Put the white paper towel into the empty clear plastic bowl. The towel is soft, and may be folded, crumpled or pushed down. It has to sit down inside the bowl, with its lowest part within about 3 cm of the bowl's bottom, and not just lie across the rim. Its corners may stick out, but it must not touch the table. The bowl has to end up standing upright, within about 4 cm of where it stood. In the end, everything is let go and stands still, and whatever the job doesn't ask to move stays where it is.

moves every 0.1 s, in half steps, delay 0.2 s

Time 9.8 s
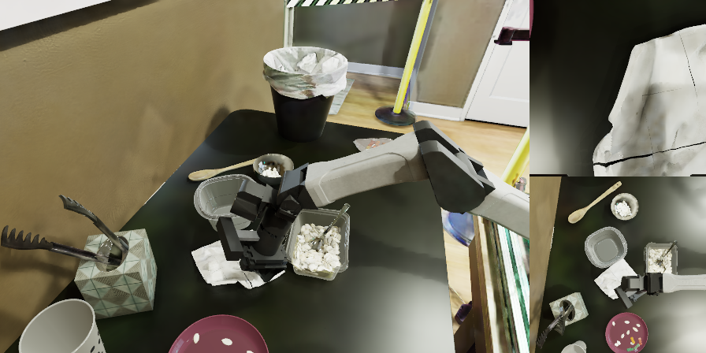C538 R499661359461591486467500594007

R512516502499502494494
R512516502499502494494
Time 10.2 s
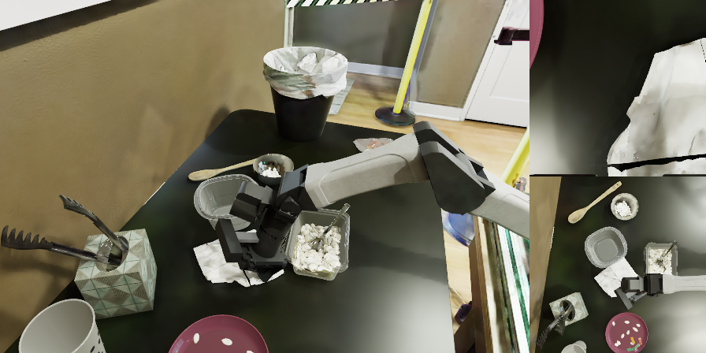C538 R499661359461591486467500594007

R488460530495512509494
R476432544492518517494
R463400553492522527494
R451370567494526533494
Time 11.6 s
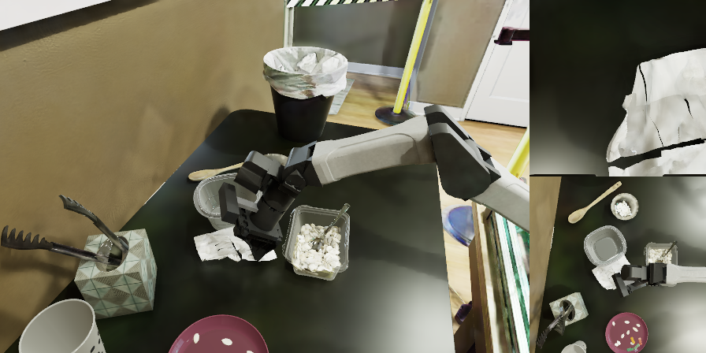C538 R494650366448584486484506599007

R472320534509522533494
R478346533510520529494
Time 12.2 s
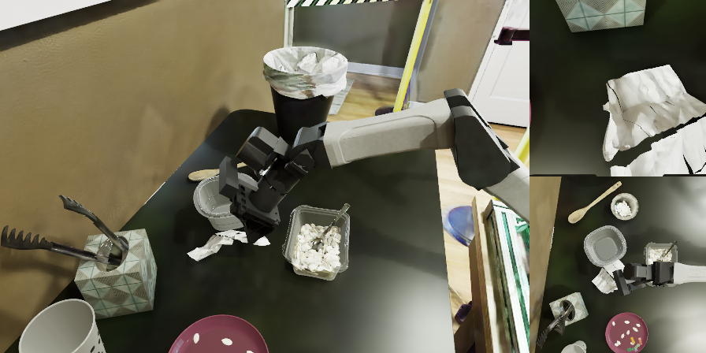C538 R491636367440579490491506599007

R490330530510524529494
R492346529510522527494
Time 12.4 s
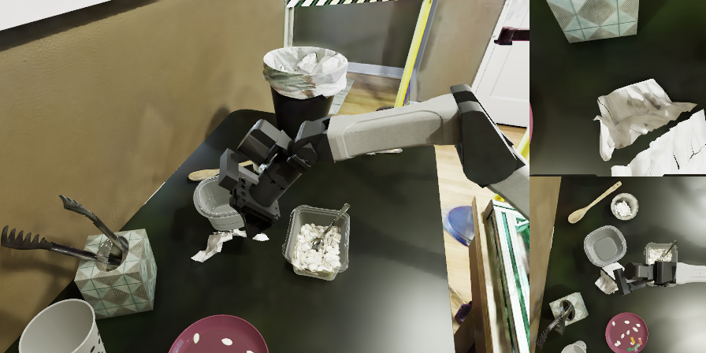C538 R491632367437578492494506600007

R494356529511518525494
R493328537512524531494
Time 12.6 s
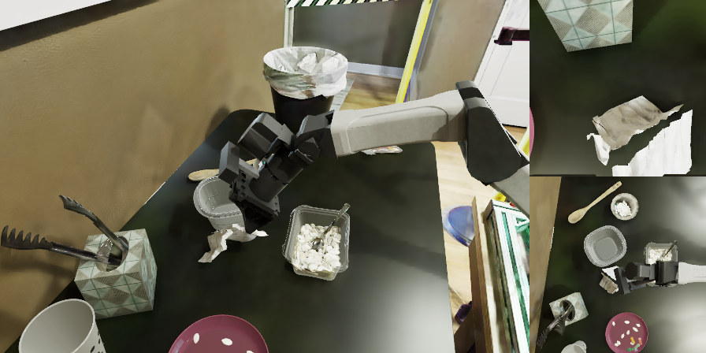C538 R490629368436577495498505600007

R495344535510522529494
R496354531510518527494
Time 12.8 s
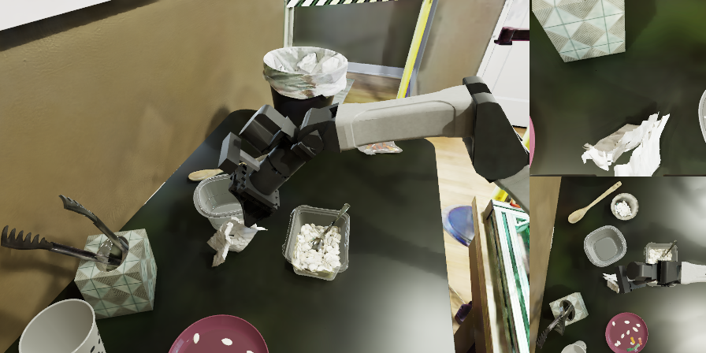C538 R490625368434575497500505600007

R495324539510526533494
R495336537512522531494
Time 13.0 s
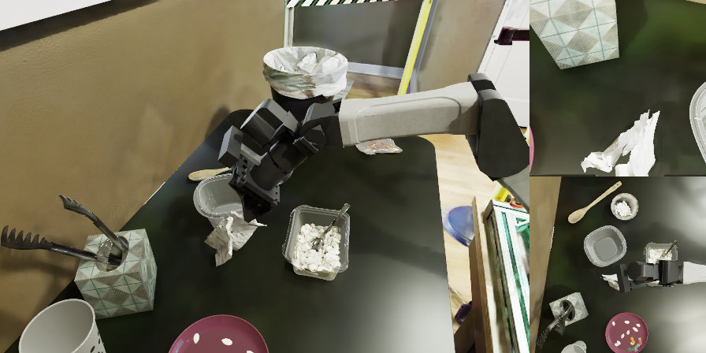C538 R490622369433574499504505600007

R495346535512520529494
R496358531512514527494
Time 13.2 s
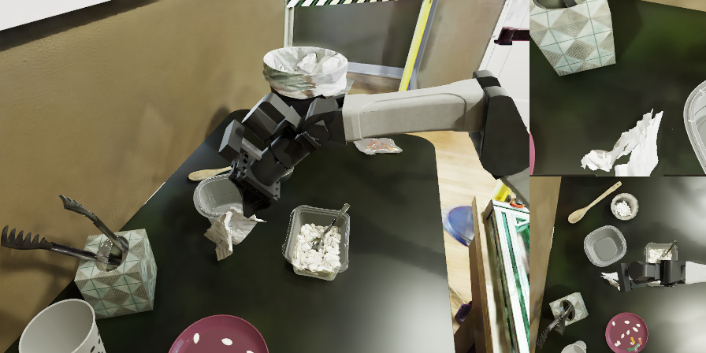C538 R490619370432573502507504600007

R492334558513524537494
R491334556513522535494
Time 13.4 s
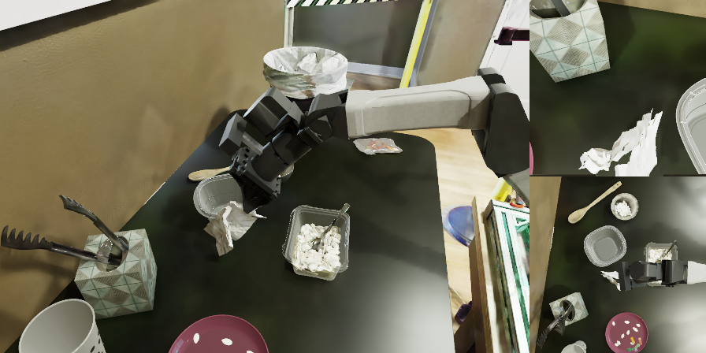C538 R489618370431573503509504600007

R492338547513518535494
R495346541512514531494
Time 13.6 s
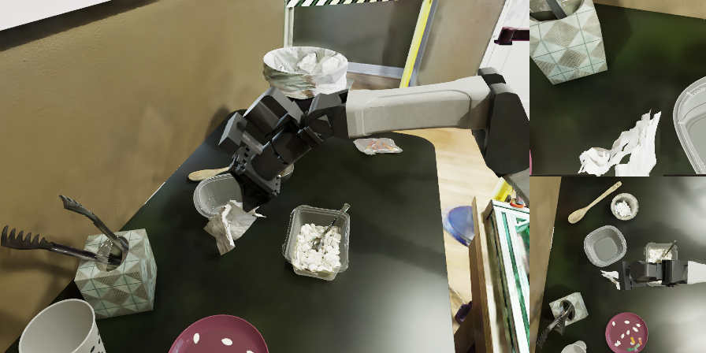C538 R489617372430571505512504599007

R499356534512512529494
R494330561513522537494
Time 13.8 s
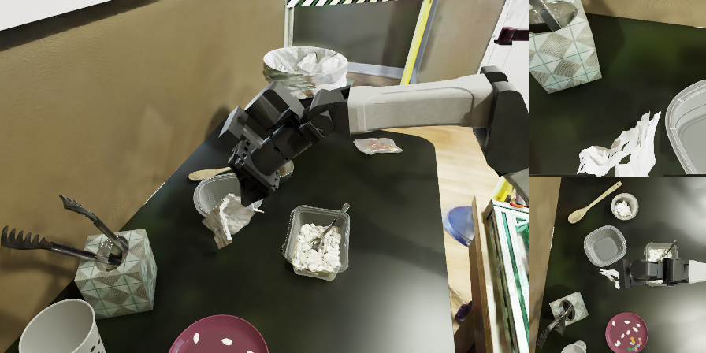C538 R488615373429570507513504599007

R494330559513522537494
R495340551513518535494
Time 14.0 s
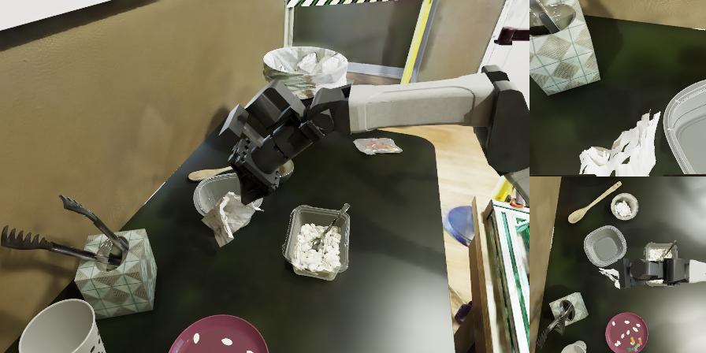C538 R488614374429570508515503599007

R496356561513520535494
R494370575513522535494
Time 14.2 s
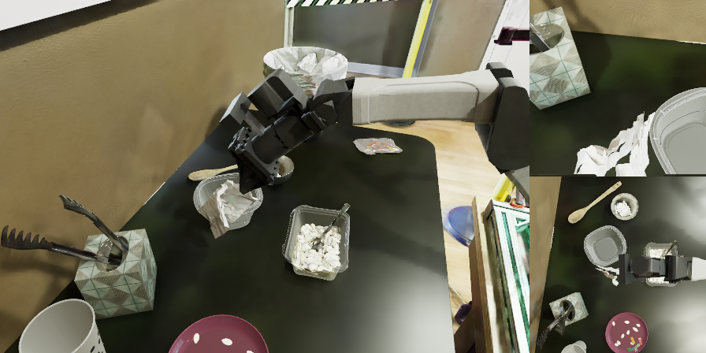C538 R487607378426565513519502598007

R496376591513526535494
R503384578512522529494
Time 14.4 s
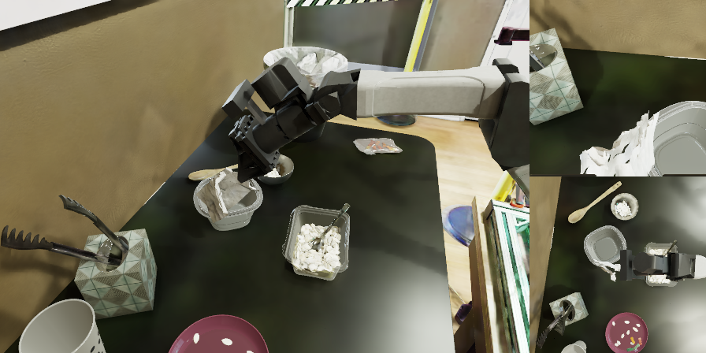C538 R486604381423561516522502598007

R502392574512520527494
R500402563511518525494
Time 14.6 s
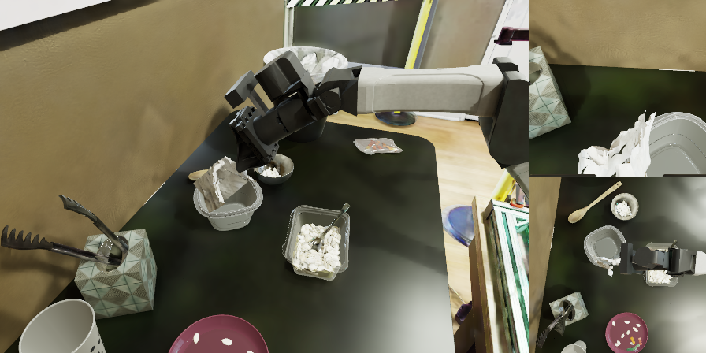C538 R485601388421557522528502596007

R496408559509516525494
R499420555509514523494
